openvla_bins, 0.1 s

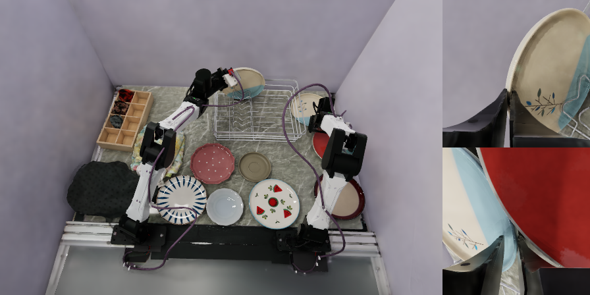R 439 -105 1158, 36 4 93, -18 98 3, 18. L 36 -322 1037, 72 -61 34, 53 79 30, 7. Camera 985, 2 -47 -88

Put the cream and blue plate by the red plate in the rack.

127 128 129 127 128 127 46 128 131 137 124 127 129 0
